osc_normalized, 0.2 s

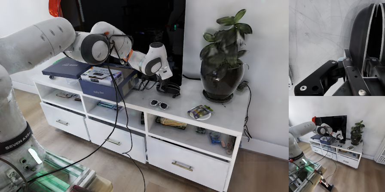R 806 -180 47, 29 -1 -96, 95 5 29, 22. Camera -187 -624 700, 72 44 -54, 48 -87 -7

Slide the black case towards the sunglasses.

[-0.050, -0.022, 0.003, -0.006, 0.053, 0.098, 0.50]
